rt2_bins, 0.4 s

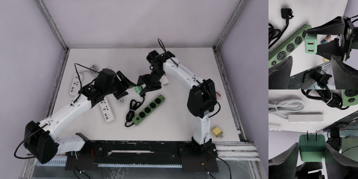R 292 -1 163, -18 42 -89, -92 -40 0, 41. L 272 59 209, 58 -53 -62, 24 -61 75, 64. Camera -152 10 945, 49 3 -87, 1 -100 -3

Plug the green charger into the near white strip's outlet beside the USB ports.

0 130 132 129 128 132 122 255 128 128 128 128 129 128 57
